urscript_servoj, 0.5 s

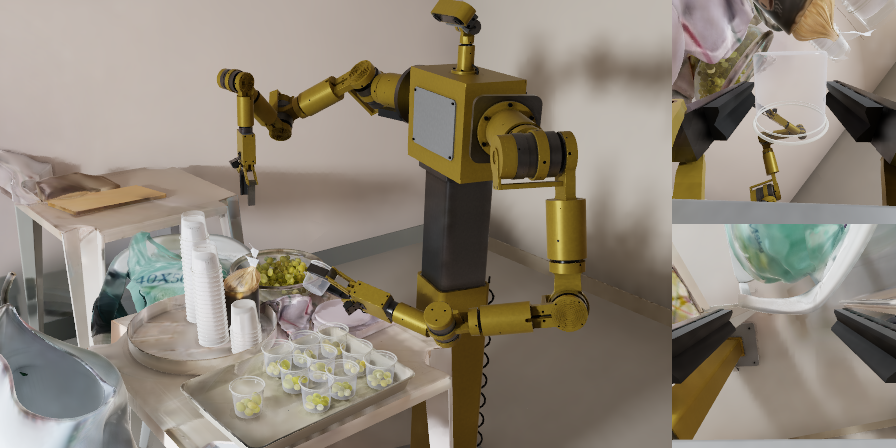R joints -48 40 86 -100 56 135 29, 430 -469 165, 1 -2 -100, -2 -100 2, 91. L joints 93 74 -70 -84 -139 30 -1, 399 116 148, 53 -84 10, 49 40 78, 70. Camera 939 1738 910, -32 -88 -34, -94 34 0
servoj([-0.8379, 0.7018, 1.5038, -1.7518, 0.9846, 2.3617, 0.5032]) # right
rq_move(0) # right
servoj([1.6151, 1.2937, -1.2218, -1.4689, -2.4225, 0.5295, -0.0250]) # left
rq_move(60) # left

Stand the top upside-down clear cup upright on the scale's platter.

servoj([1.7841, 1.3130, -1.1628, -1.5308, -2.6443, 0.4382, -0.3979]) # left
rq_move(61) # left
